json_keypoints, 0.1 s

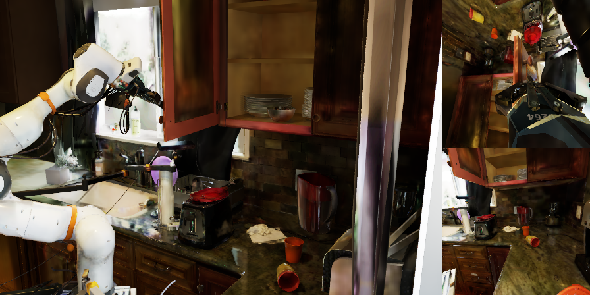R 225 246 636, 70 44 -56, -52 85 0, 0. Camera 224 -1252 810, 14 97 -22, 99 -14 0
{"arm": {"points": [140.5, 193.7, 703.7, 230.3, 237.4, 636.5, 219.8, 254.5, 636.5]}}

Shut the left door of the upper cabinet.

{"arm": {"points": [167.7, 172.6, 701.8, 258.1, 217.4, 636.1, 247.5, 234.4, 636.1]}}
